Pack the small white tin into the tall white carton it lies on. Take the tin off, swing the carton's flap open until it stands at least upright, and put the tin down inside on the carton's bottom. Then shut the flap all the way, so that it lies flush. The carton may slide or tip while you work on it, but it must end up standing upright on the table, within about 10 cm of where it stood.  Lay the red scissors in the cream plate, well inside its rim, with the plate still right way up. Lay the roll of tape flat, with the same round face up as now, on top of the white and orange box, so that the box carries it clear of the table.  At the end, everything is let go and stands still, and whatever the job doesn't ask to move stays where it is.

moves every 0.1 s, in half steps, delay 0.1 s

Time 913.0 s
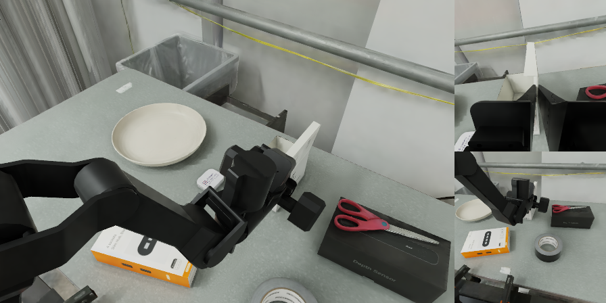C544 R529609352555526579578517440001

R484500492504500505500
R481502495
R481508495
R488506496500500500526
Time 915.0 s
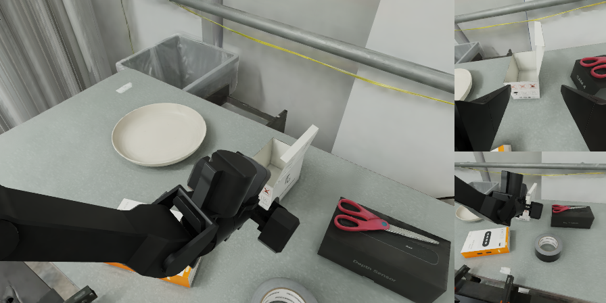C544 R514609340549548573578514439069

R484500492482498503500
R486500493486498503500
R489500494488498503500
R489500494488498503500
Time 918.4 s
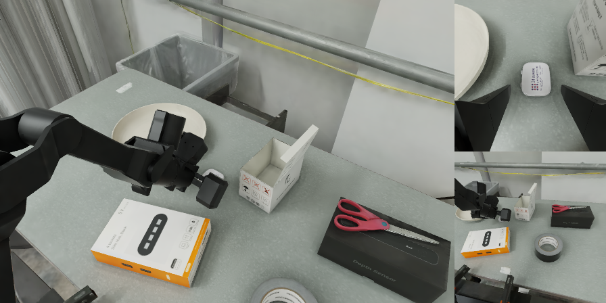C544 R486637369540575552580499440069

R504510505503498501500
R508522508503496501500
R510526509500494500500
R508528510
R509526511500496500500
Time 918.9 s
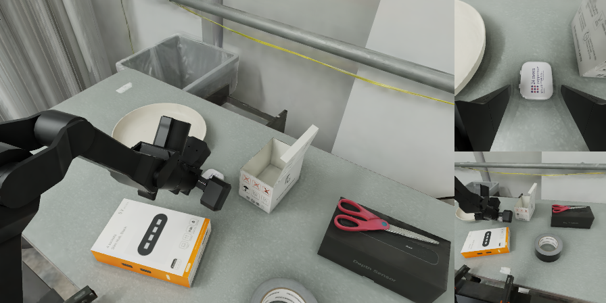C544 R487641371539575554581500442069

R506516508
R503506503500498500465
R500500500500500500465
R500500500500500500479
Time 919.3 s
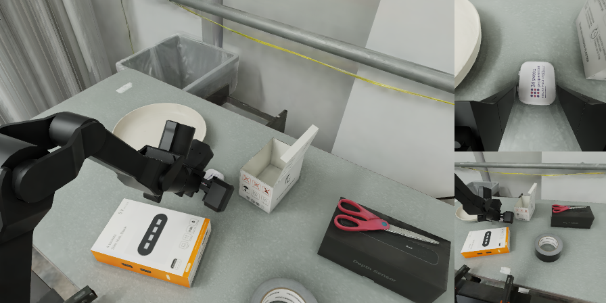C544 R488643372538575554582500443052

R500502500500500500487
R500502500500498500488
R500502500500500500488
R498488496
R495478493
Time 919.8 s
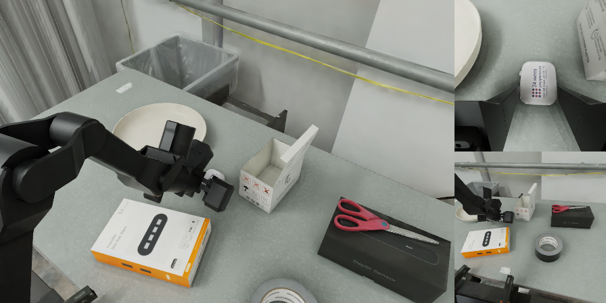C544 R488643372538575554582500443048

R497472493
R498470496493486494490
R501472497485474489490
R502470499481468486490
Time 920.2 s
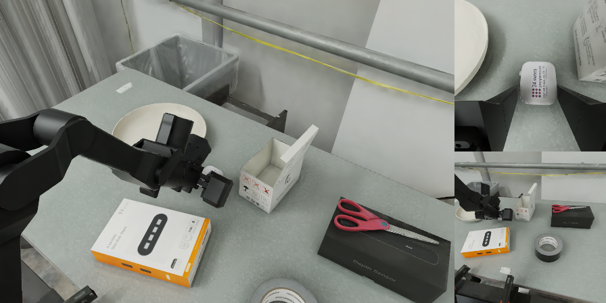C544 R488638371536576554585496448048

R501470502482470488490
R501470502482470488490
R500470500484468487490
R500470500484468487490
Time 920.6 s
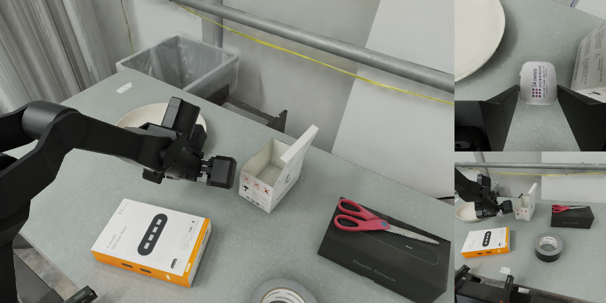C544 R487633371531580551594484469048

R502470499482468488490
R502470499481468486490
R502472499481468486490
R501470502484468487490
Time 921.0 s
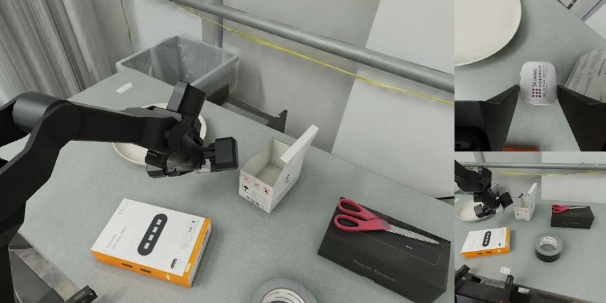C544 R487627370526584547596474494048

R502472499484468487490
R500472500482468488490
R500470500481468486490
R501472497481470486490
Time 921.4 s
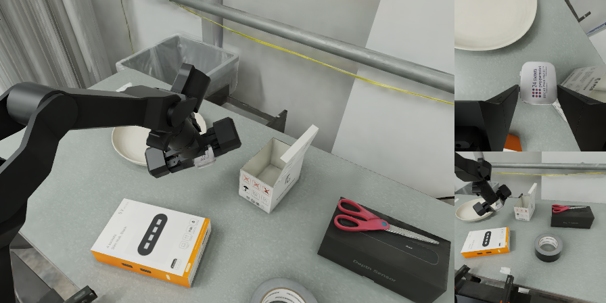C544 R487622370522588543593467519048

R501472497482470488490
R501482502491482493490
R501492502497492497490
hold
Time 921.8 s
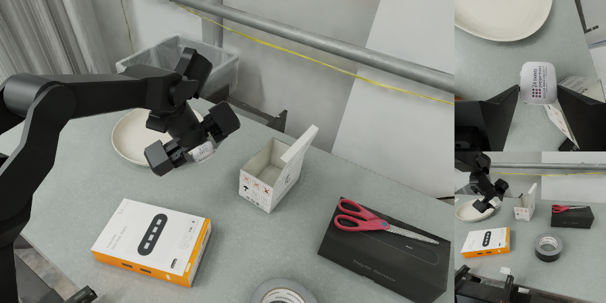C544 R487618370521590538585464538048

hold
hold
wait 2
R505498502
R519496505497496497490
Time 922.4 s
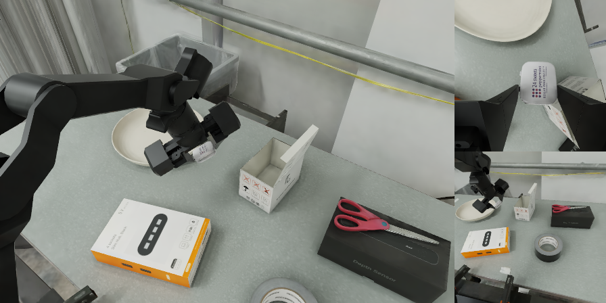C544 R487618370521590538586464538048

R540488507493490494490
R557484507490484491490
R570480506489480489490
R578480500487478490490
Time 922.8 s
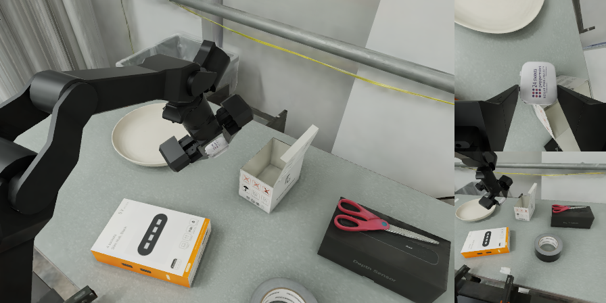C544 R496616372522591535581463546048

R580480495485476491490
R580480489485476491490
R576484484485476491490
R568488481488478492490
